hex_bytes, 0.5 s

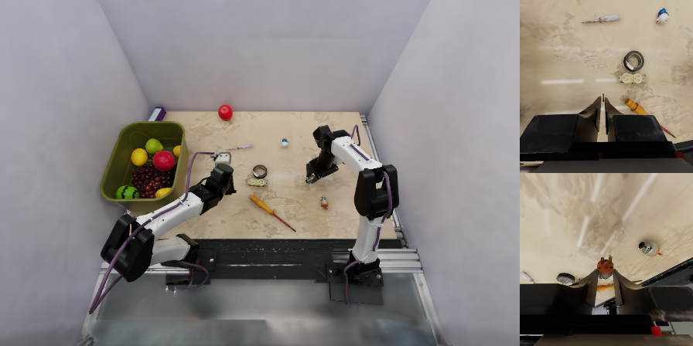R 227 873 503, 2 100 4, 47 2 -88, 32. L -114 852 465, 13 64 76, 99 -16 -4, 3. Camera 953, 1 86 52, 100 -1 0

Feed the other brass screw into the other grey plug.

6418567A4B4685B4BFFFF7C199E65B8523AB60BFFF
